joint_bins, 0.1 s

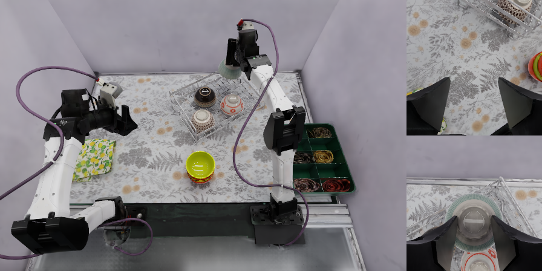R joints 14 128 126 -26 4 11, 612 -160 241, 88 13 -46, 8 -99 -13, 48. L joints 4 65 68 -48 32 17, 288 247 248, 64 -47 -61, -50 -86 14, 70. Camera -127 -29 888, 48 1 -88, -1 -100 -1

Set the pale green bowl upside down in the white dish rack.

127 133 135 126 128 126 16 128 128 128 127 126 132 208
